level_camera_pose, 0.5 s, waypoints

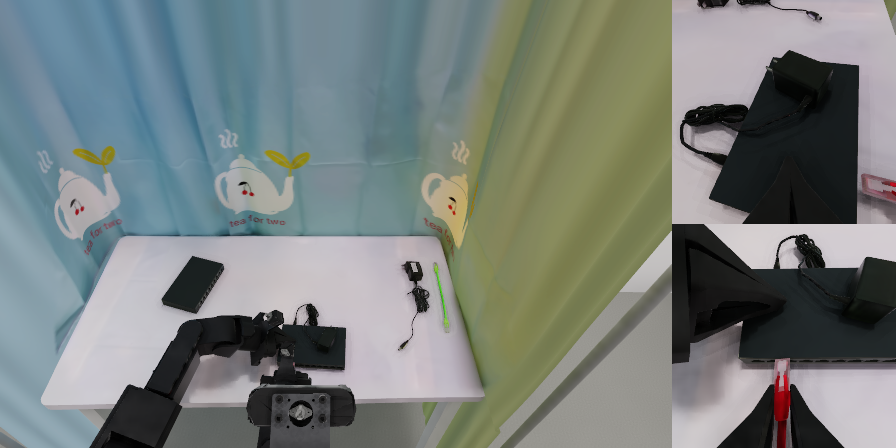R -79 866 410, 2 65 76, 100 2 -4, 11. L -84 865 490, 81 54 22, 21 8 -97, 0. Camera 901, 2 70 72, 100 -3 0
R480716352502565576600502496011 L479716372581554522521508403000

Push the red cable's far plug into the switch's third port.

R482718353504566575600500495000 L477722369579558519520504402000
